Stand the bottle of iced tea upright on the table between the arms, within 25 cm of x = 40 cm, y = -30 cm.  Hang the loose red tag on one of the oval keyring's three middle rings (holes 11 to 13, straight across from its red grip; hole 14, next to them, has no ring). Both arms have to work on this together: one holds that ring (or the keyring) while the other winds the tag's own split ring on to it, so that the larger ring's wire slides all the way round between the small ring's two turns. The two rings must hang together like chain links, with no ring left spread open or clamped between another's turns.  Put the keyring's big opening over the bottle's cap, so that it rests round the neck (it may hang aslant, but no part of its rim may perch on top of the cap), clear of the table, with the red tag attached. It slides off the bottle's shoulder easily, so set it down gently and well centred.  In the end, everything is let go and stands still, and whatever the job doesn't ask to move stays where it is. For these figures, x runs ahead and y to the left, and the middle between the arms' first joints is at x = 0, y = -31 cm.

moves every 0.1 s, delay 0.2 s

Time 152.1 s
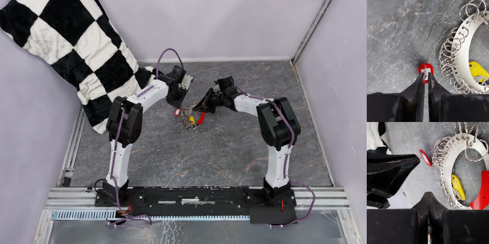C561 R503724392425559531554581476000 L485731400521593531587497451003

L483510479479489514500
L482507478484492512500
L484505481489494510500
L485503484493496508500
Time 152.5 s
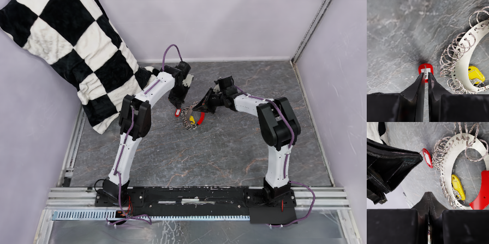C561 R503724392425559531554581476000 L485733399511598516592496461003

L487503489495497507500
L489502492497498506500
L490502493497498506500
L491502495498498505500
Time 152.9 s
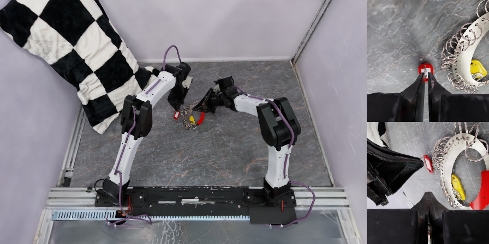C561 R503724392425559531554581476000 L483734397508599511593496463003

L494502497498499504500
L497502499
L499502500
hold
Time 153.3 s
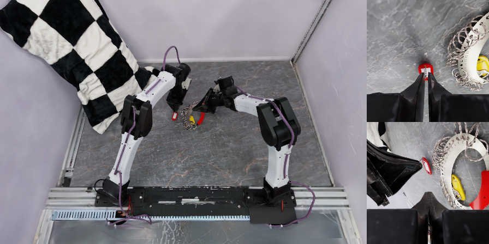C561 R503724392425559531554581476000 L481734395504600509593500464003

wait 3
L501501501
L501502501
L501503501
L501503501
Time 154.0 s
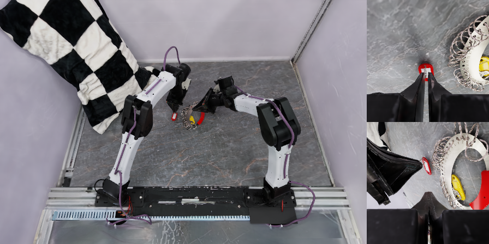C561 R503724392425559531554581476000 L481734395503600508594500465003

L501502501
L501502501
L501502501
L501502501
L501502501
L501502501
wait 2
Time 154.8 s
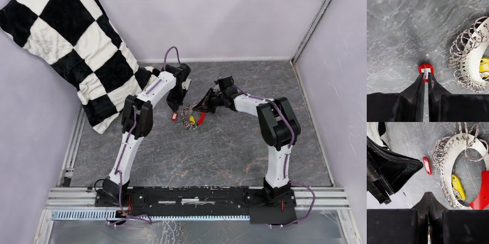C561 R503724392425559531554581476000 L481734395503600508594500465003

hold
hold
hold
hold
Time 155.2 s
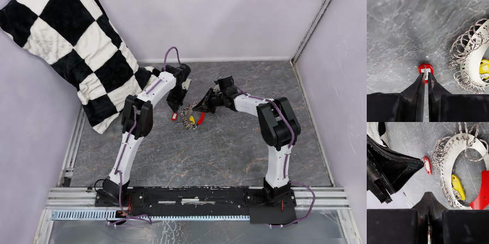C561 R503724392425559531554581476000 L481735395503600509594500465003

hold
L500500499500500500514
L500500499500500500507
L500500499500500500505
L500498501
L501497501
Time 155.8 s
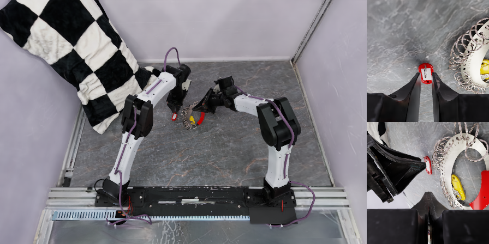C561 R503724392425559531554581476000 L481736395502600508594501465012

L500497501
L500497501
L500497501
L500497501
L500497501
L500497501
L500498501
L500498501
L500498501
L500498501
L500498501
L501498501
L501498501
L501498501
L500498501
L500497501505500498500
L500496501510500496500
L500495500517500493500
L503489504524500490500
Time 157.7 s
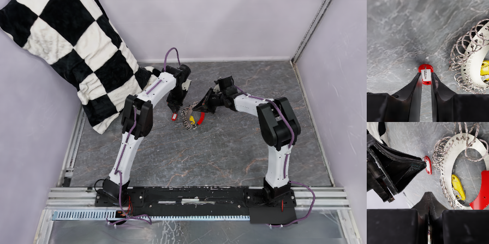C561 R503724392425559531554581476000 L480737394503600508594500465011

L507485512530500488500
L511485518533500487500
L512489519534500487500
L511492518533500487500
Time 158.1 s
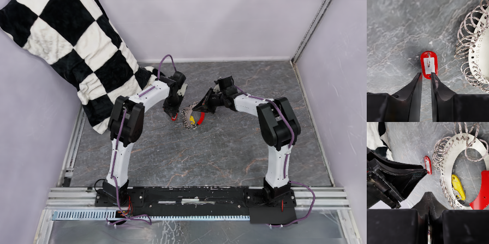C561 R503724392425559531554581476000 L478736390508597523594500465011

L511492518530500488500
L511489519528500488500
L512487521522500491500
L510488517516500494500
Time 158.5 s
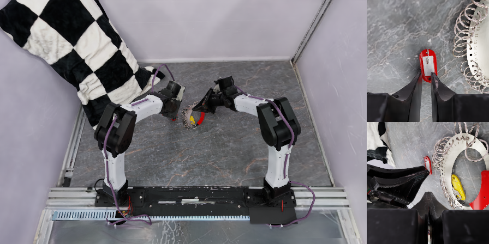C561 R503724392425559531554581476000 L478737389517588545593500464011

L508489515511500496500
L506492509508500497500
L503495505505500498500
L502496503504500499500
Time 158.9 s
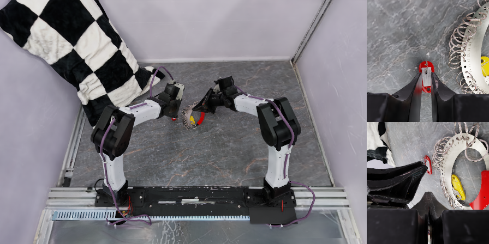C561 R503724392425559531554581476000 L480735393521580556594500465011

L502496502503500499500
L502496502
L501497501
hold
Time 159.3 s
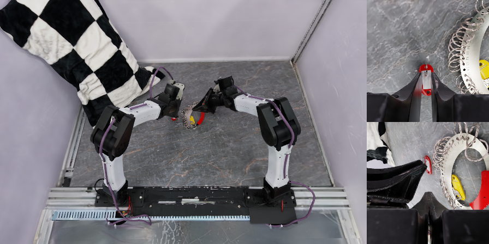C561 R503724392425559531554581476000 L480734394522578558594500465011

hold
L499502498
L499502499
hold
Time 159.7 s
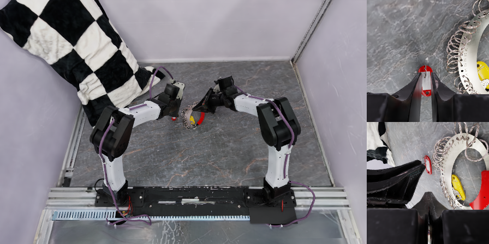C561 R503724392425559531554581476000 L481734394522577559594500465011

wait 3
L500502500
L500502501
L500503501
L500503501
L500502501
L500502501
L500502501
L500503501
L500502501
L500502501
L500502501
L500502501
L501502500
L501502500
L501502500
L500502501
L500502501
L501502501
L502501502
L502500502
L501499503
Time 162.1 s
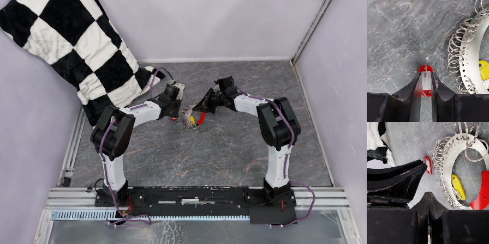C561 R503724392425559531554581476000 L480735394522578559594500465011

L501498502
L501498502
L502498502
L501498502
L501498502
L501498502
L501499501
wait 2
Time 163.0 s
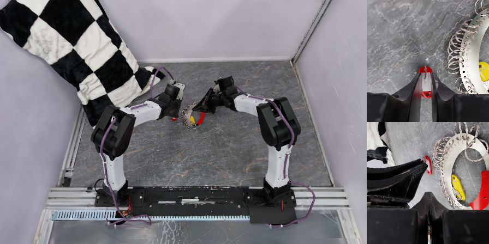C561 R503724392425559531554581476000 L481735395522578559594500465011

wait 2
L499500499
hold
L499500498
L499499498
L499500498
L498500498
L498499498
L499500498
L499500498
L499500498
L499500498
L499500498
L499500498
L498500498
L499499499
L500498499
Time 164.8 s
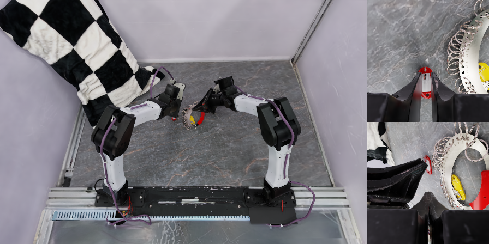C561 R503724392425559531554581476000 L481735395522578559594500465011

L501497500
L500496501
L500497501501500500495
L500497501501500500495
L501497500501500500495
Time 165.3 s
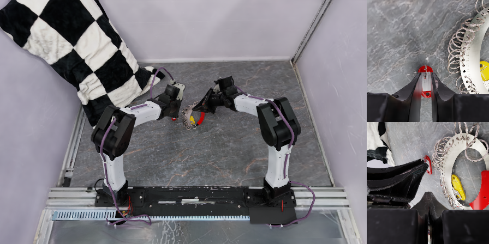C561 R503724392425559531554581476000 L480735394522578559594500465010

L500497500
hold
hold
L499501500500500500505
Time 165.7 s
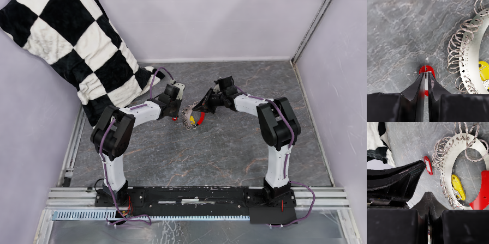C561 R503724392425559531554581476000 L481734394522578559594500465003

hold
hold
hold
hold
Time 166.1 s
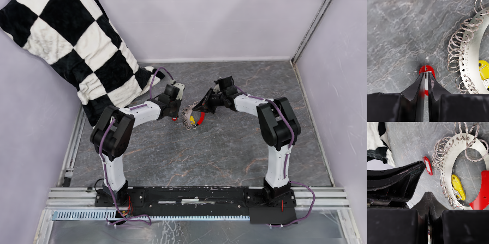C561 R503724392425559531554581476000 L480735394522578559594500465003

hold
R498502500501500501500 L501500501497500501500
R496504501501501502500 L501500500495500502500
R490509502502502503500 L502500501488500505500
R485514504502503504500 L503501501483500507500
R482520503502504504500 L503506499477500509500
R481525502501503503500 L499517489473500510500
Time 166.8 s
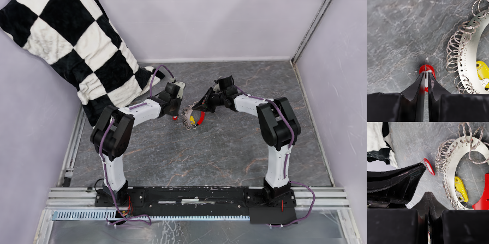C561 R502723394425557533552582476000 L481731396521579558594500465003

R484525501500503503500 L494524481472500511500
R488521502500503502500 L493525477471500511500
R491518502 L493522478473499510500
R491518501 L495518481474499509500
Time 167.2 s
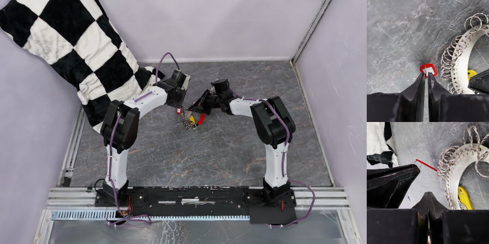C561 R497727394423554535548584476000 L484729399517587547593501464003

R492518499 L494517480478499507500
R493518499 L496517479475498508500
R494517499 L497517479473498509500
R496514499 L498516482474498509500
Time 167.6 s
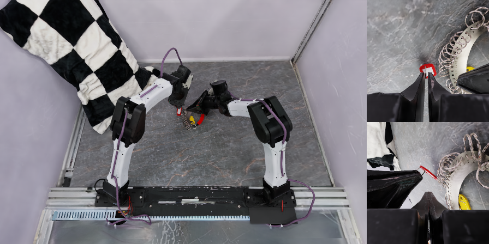C561 R495729395423553537547585476000 L485730399512594533593502462003

R496512499 L495517477475498509500
R496511499 L490516471478498508500
R497511499 L490513473482498506500
R497511499 L491512476486498505500
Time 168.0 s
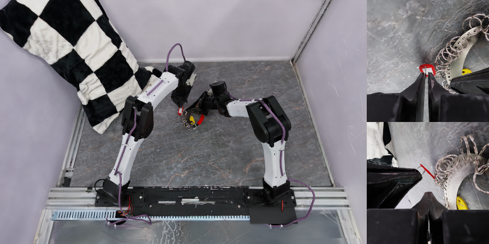C561 R495730395424553537547585475000 L487731400507598521593501462003

R497511498 L494511481489497504500
R497510498 L496512485491497503500
R498506498 L496512487491497502500
R500503499 L496511488492498502500
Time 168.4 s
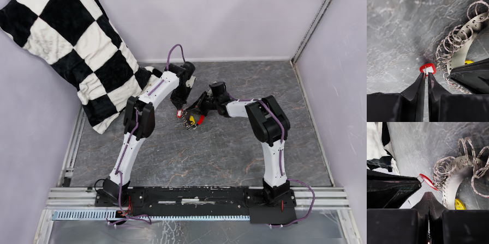C561 R494732395424553537547585475000 L486732397505599514593501462003

L497508490494499502500
R501502499 L498503494497499501500
R501502499 L499499498
R501501499 L500498501
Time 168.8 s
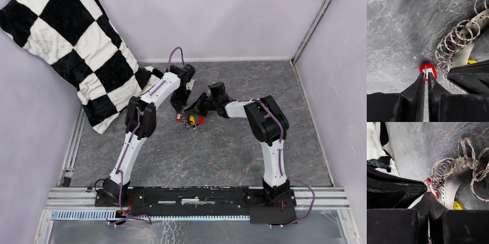C561 R494733395424553537547585476000 L485735394502600507593500464003

L500498501
L500498501
L500498501
L500498501
L500498501
L500498501
L500498501
hold
R501503500
R500506500 L500498501
R500509500 L500498502
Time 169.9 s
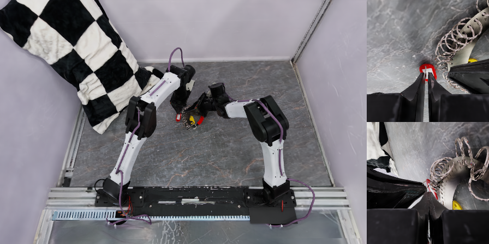C561 R494733395424553537547585476000 L485735393502600506593500465003

R500511500 L501497502
R500510501 L501497502
R499509502 L500497501
R499507503 L500497501
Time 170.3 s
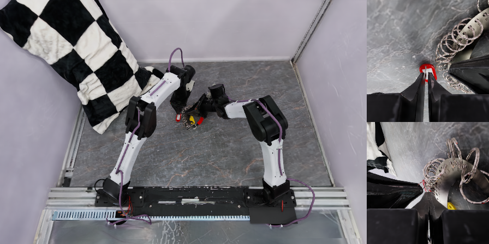C561 R494736394424554536548584474000 L485735393502600506593500465003

R499504503 L500497501
R499504502 L500497501
R500503501 L500497501
R500503500 L500497501
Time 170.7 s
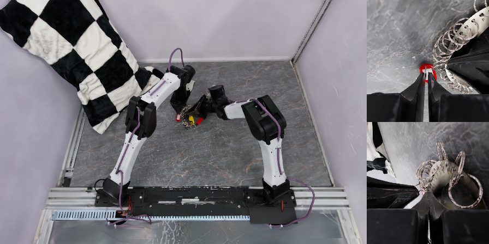C561 R494737395424554537547584475000 L485736394502600507593500465003

R500503500 L500498501
R500503500
R500503500
R500502500
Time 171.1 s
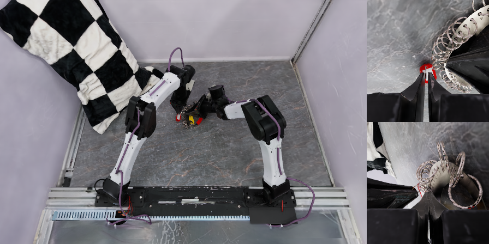C561 R494737395424553537547585475000 L485735394502600507593500465003

R500502500
R500502499
R500502499
R500502499
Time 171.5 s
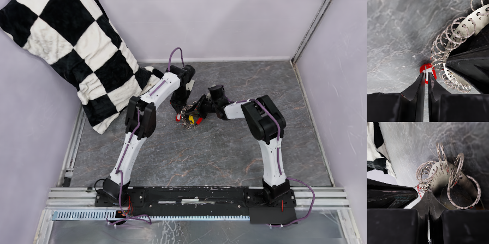C561 R493737395424553537547585476000 L485735394502600507593500465003

R500502499
R500504499499500498500
R500506499498500495500
R500507499497500493500
R500509499495500491500
R500509499496500492500
R501509499497500493500
R501509498498500494500
R502508498498500495500
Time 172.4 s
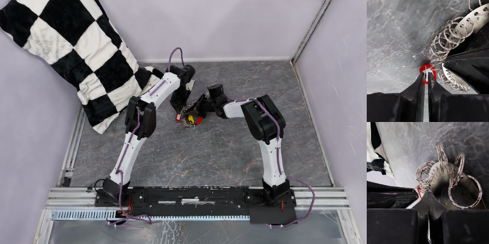C561 R493737395425555536549583474000 L485735394502600507593500465003

R502509498498500495500
R502508498498500495500
R502508498498500495500
R502508498498500496500
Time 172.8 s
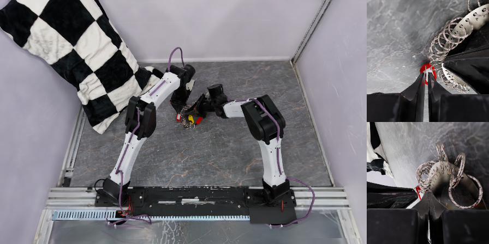C561 R493737395425556535550583474000 L485735394503600507593500465003

R502508498498501497500
R502508498498501497500
R502508498498501498500
R503508498
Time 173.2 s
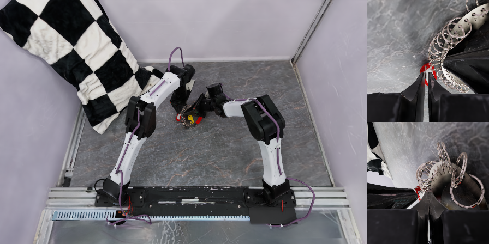C561 R493737395426557535551582474000 L485735394503600507593500465003

R503507498
R503507498
R503507498 L500501498
R503507498 L500502497
R503507498 L500503496
R503507498 L500503494
R503507498 L500503495
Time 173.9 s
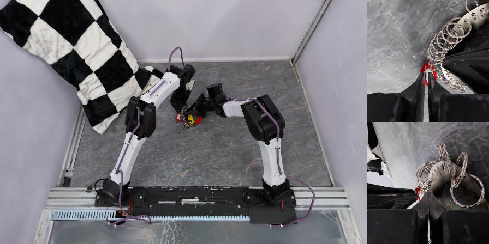C561 R493737396426558535552582474000 L485735394503600507593500465003

R503507498 L501502496
R503507498 L502502498
R503507498 L501503498
R503507498 L501503498
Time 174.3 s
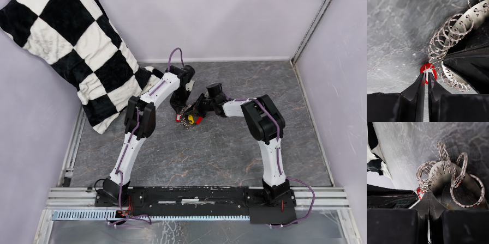C561 R493737396426558535552582474000 L485735393502600507593500465003

R503507498 L501503497
R503507498 L502502498
R503507498 L502501499
R503507498
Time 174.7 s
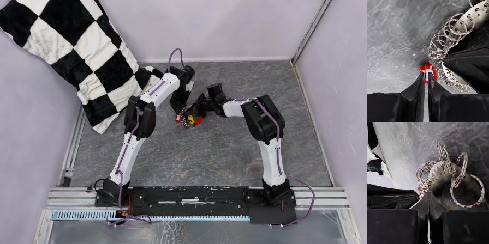C561 R493737396426558535552582474000 L484735393502600507593500465003

R503507498
R503507498
R503507498
R503507498
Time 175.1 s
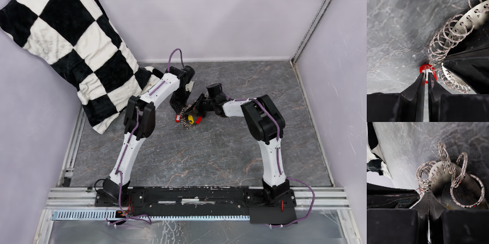C561 R493737396426558535552582474000 L484736393503600507594500465003

R503507498
R503507498 L500501499
R503507498 L501502499
R503507498 L502502499
R503507498 L504502499
R503507498 L504502499
R503507498 L505502499
R503507498 L505502499
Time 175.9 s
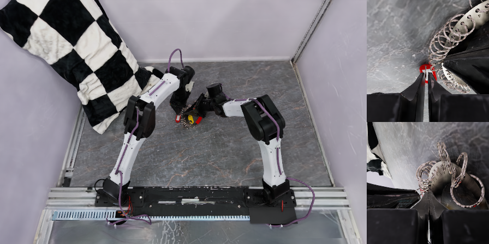C561 R493737396426558535552582474000 L484736393502600507594500465003

R503507498 L505502499
R503507498 L504502499
R503507498 L503502500
R503507498 L503502500
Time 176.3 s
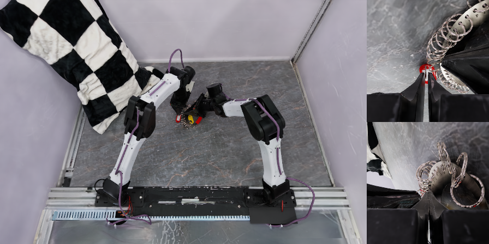C561 R493737396426558535552582474000 L485736392503600507594500465003

R503507498 L503502500
R503507498 L503502500
R503507498 L503502500
R503507498 L502502501
R503507498 L501502501
R503507498 L501502501
R503507498 L501502500
R503507498 L501502500
R503507498 L501502500
R503507498 L501502500
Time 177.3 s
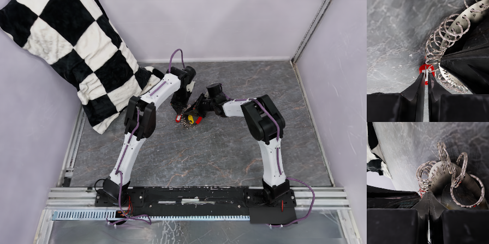C561 R493737396426558535552582474000 L485735392502600508594501465003

R503507498 L501503500
R503507498 L500504499
R503507498 L499504499
R503507498 L499504499
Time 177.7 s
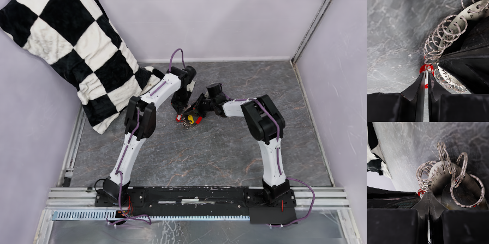C561 R493737396426558535552582474000 L486735393503600508594500465003

R503507498 L497504499
R503507498 L496503499
R503507498 L495503498
R503507498 L493503498
R503507498 L493503498
R503507498 L494501498
R503507498 L496499498
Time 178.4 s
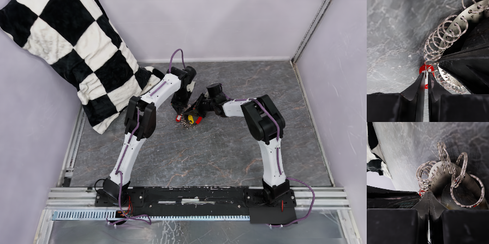C561 R493737396426558535552582474000 L486736392502600508594501465003

R503507498 L496499498
R503507498 L495499499
R503507498 L495499499
R503507498 L496499498
R503507498 L496499498
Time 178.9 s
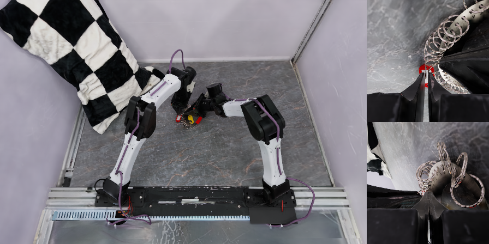C561 R493737396426558535552582474000 L486736392502600508594501465003

R503507498 L497499498
R503507498 L497499499
R503507498 L498499499
R503507498 L498499499
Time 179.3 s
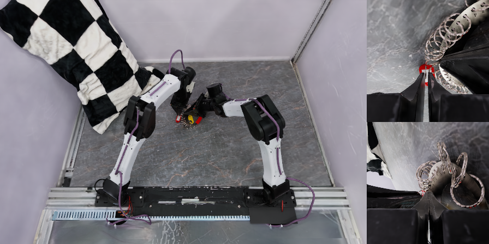C561 R493737396426558535552582474000 L485736392502600508594501465003

R503507498 L498499499
R503507498 L498499499
R503507498 L498499499
R503507498
R503507498
R503507498
R503507498
R503507498
R503507498
R503507498
R503507498
R503507498
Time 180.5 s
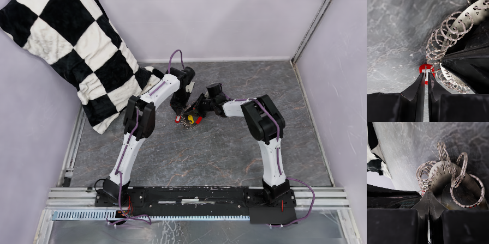C561 R493737396426558535552582474000 L485736392503600507594500465003

R503507498 L502499500
R503507498 L502499500
R503507498 L504500499
R503507498 L505500499
R503507498 L506500499
R503507498 L507500498
R503507498 L506500499
R503507498 L505500499
R503507498 L505500499
R503507498 L505500499
R503507498 L505500500
R503507498 L505500500
R503507498 L505500500
R503507498 L505500500
R503507498 L504500500
R503507498 L503500501
R503507498 L503500501
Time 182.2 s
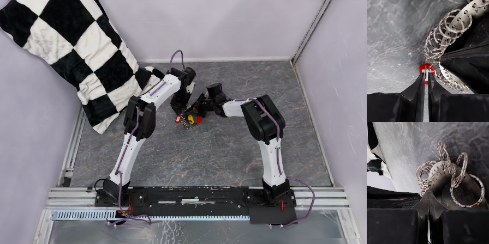C561 R493737396426558535552582474000 L485736391502600507594501465003

R503507498 L503500501
R503507498 L502500501
R503507498 L503500501
R503507498 L502500501
R503507498 L502500501
R503507498 L502500501
R503507498 L502500501
R503507498 L502500501
R503507498 L501500502
R503507498 L499499502
R503507498 L497499503
R503507498 L496499503
R503507498 L496499503
R503507498 L496499503
R503507498 L496499503
R503507498 L496499503
R503507498 L497499503
R503507498 L498499502
R503507498 L498499502
R503507498 L498499502
R503507498 L498499501
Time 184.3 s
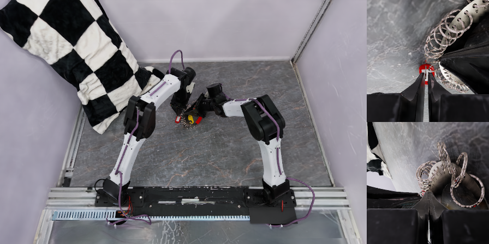C561 R493737396426558535552582474000 L485736391502600507594500465003

R503507498
R503507498 L498499500
R503507498 L498499500
R503507498 L498499500
R503507498
R503507498
R503507498 L498499500500500501514
R503507498 L498499500500500501507
R503507498
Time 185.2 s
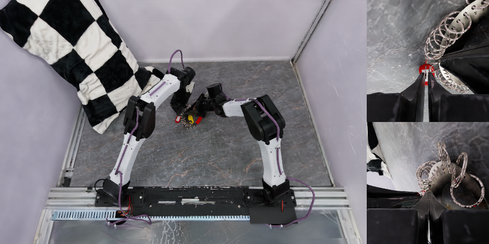C561 R493737396426558535552582474000 L485736392503600507593500464004

R503507498
R503507498
R503507498
R503507498
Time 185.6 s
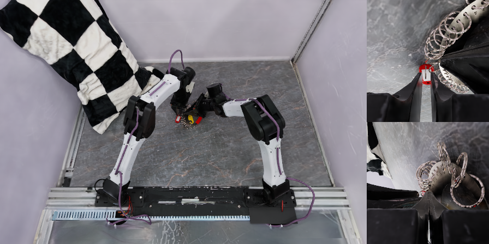C561 R493737396426558535552582474000 L485736392503600507593500464010

R503507498
R503507498
R503507498
R503507498
R503507498
R503507498
R503507498
R503507498
R503507498
R503507498
R503507498
R503507498
R503507498
R503507498
R503507498 L500500500505500498500
R503507498 L500500499511500496500
R503507498 L500499499518500493500
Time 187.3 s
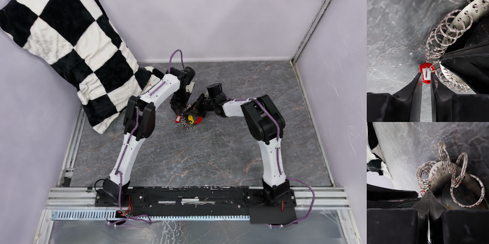C561 R493737396426558535552582474000 L485736392503600507593500464010

R503507498 L504497505524500490500
R503507498 L510497513529500488500
R503507498 L514499517531500487500
R503507498 L515502517531500487500
